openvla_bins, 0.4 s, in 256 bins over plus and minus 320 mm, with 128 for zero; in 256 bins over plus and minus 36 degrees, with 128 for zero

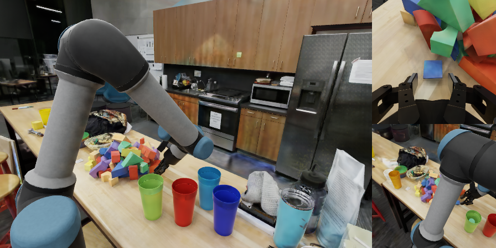R -143 229 893, -65 67 35, 16 -32 93, 48. Camera 562, 2 -94 -33

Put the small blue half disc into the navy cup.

124 133 130 128 128 128 133
